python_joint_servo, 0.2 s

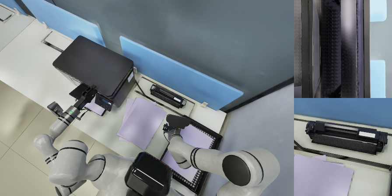R joints 124 78 -11 119 -124 35 136, 306 -13 184, 40 18 -90, 29 -96 -6, 33. L joints 41 -120 -136 -105 -107 68 166, 262 441 272, 98 0 -22, 22 0 98, 40. Camera 132 38 1003, 29 16 -94, 49 -87 0
right.servo_j([2.169, 1.364, -0.194, 2.081, -2.170, 0.615, 2.366])
right.gripper.move(0.033)
left.servo_j([0.711, -2.095, -2.370, -1.833, -1.873, 1.185, 2.893])
left.gripper.move(0.040)

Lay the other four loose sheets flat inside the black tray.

right.servo_j([2.264, 1.521, -0.217, 1.918, -1.840, 0.483, 2.204])
right.gripper.move(0.032)
left.servo_j([0.809, -2.055, -2.324, -1.823, -1.981, 1.177, 2.945])
